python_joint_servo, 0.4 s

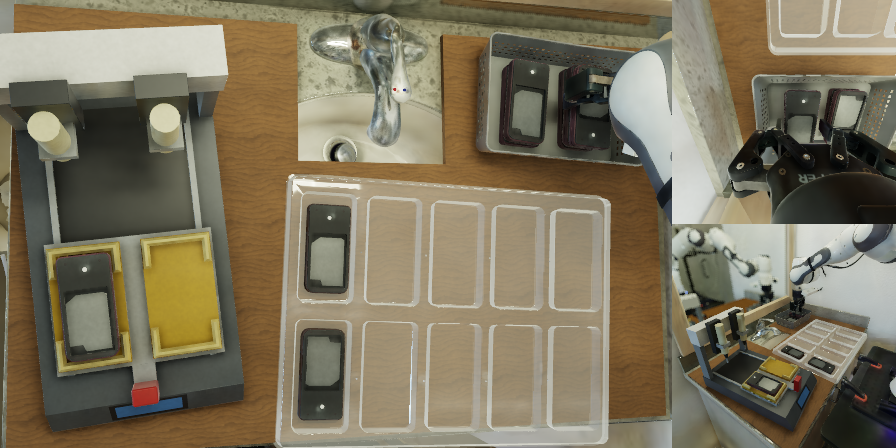R joints -39 57 22 -72 -23 125 -13, 689 -293 55, 0 1 -100, 0 100 1, 69. Camera 435 236 868, 8 -23 -97, 6 -97 23
arm.servo_j([-0.678, 0.996, 0.392, -1.260, -0.405, 2.183, -0.236])
arm.gripper.move(0.069)

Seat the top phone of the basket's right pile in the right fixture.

arm.servo_j([-0.679, 0.990, 0.392, -1.272, -0.413, 2.189, -0.222])
